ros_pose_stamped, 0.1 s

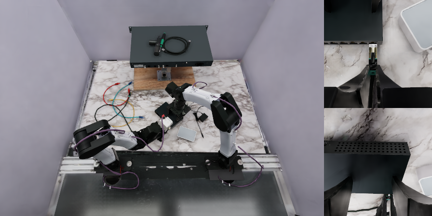R 275 -41 40, 5 0 -100, -74 -67 -4, 59. L 184 14 26, 57 -65 -50, -75 -67 1, 10. Camera -171 38 933, 49 -1 -87, -1 -100 0
right_pose: {position: {x: 0.2753, y: -0.0415, z: 0.0403}, orientation: {x: -0.913, y: 0.406, z: -0.022, w: 0.012}}
right_gripper: {position: 0.0586}
left_pose: {position: {x: 0.1845, y: 0.0144, z: 0.0264}, orientation: {x: 0.792, y: -0.354, z: 0.453, w: 0.206}}
left_gripper: {position: 0.0095}

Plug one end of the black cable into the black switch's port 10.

right_pose: {position: {x: 0.2669, y: -0.0550, z: 0.0150}, orientation: {x: -0.914, y: 0.405, z: -0.019, w: -0.034}}
right_gripper: {position: 0.0596}
left_pose: {position: {x: 0.1849, y: 0.0140, z: 0.0260}, orientation: {x: 0.792, y: -0.354, z: 0.453, w: 0.205}}
left_gripper: {position: 0.0000}
